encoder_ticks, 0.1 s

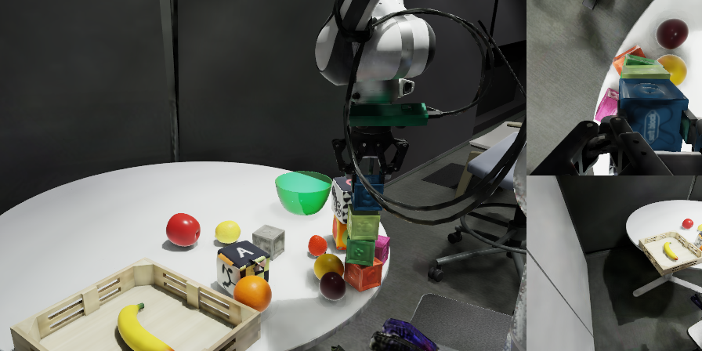R joints -20 8 -28 -137 4 144 15, 330 -371 211, -2 -1 -100, 90 44 -2, 48. Camera 73 502 580, 45 -81 -36, -87 -49 0
1823,2134,1731,484,2089,3686,2215,48

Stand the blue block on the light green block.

1821,2126,1734,465,2109,3711,2194,9
